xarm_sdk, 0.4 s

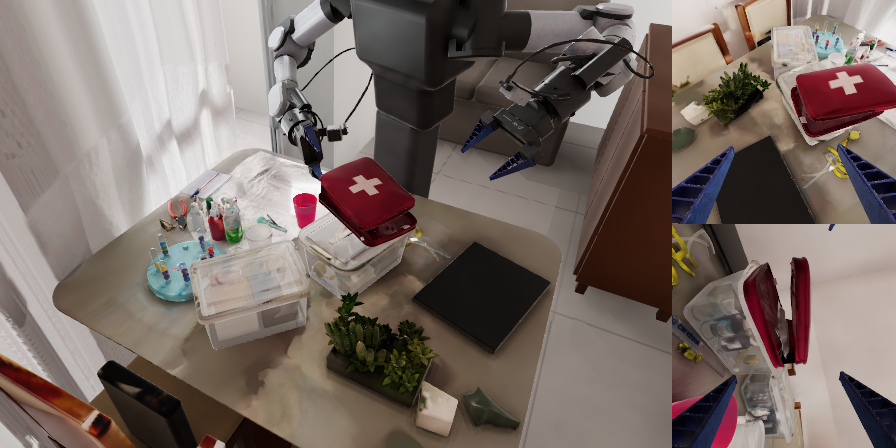R 340 35 174, 29 96 -6, 17 1 99, 103. L 246 414 325, 75 -33 -58, -39 -92 1, 103. Camera 990 809 818, -52 -57 -64, -74 67 1
right.set_servo_cartesian([340.2, 35.1, 173.8, 93.6, -8.9, 162.8])
right.set_gripper_position(850)
left.set_servo_cartesian([246.0, 414.2, 325.2, 178.9, -54.5, -22.3])
left.set_gripper_position(850)

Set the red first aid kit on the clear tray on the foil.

right.set_servo_cartesian([330.6, 61.9, 171.7, 95.9, 0.1, 171.1])
